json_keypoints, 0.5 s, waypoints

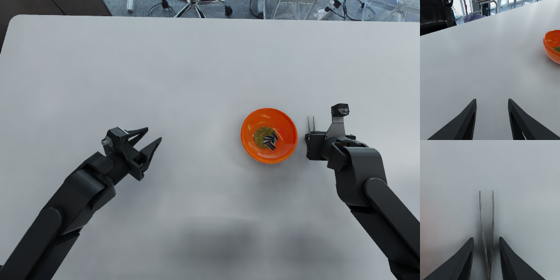R 473 -269 14, 48 -1 -88, -2 -100 0, 31. L 453 166 100, 72 -51 -47, -58 -81 0, 39. Camera 349 22 552, 21 1 -98, 1 -100 0
{"right": {"points": [414.8, -268.0, 118.9, 473.2, -243.5, 13.9, 472.1, -294.2, 13.7]}, "left": {"points": [367.2, 226.9, 156.9, 436.4, 141.6, 100.4, 470.5, 189.5, 100.5]}}

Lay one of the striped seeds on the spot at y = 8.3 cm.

{"right": {"points": [422.6, -233.0, 194.8, 467.0, -207.8, 84.0, 476.9, -250.9, 87.0]}, "left": {"points": [367.0, 226.8, 156.9, 435.9, 141.1, 100.3, 470.7, 189.9, 100.4]}}
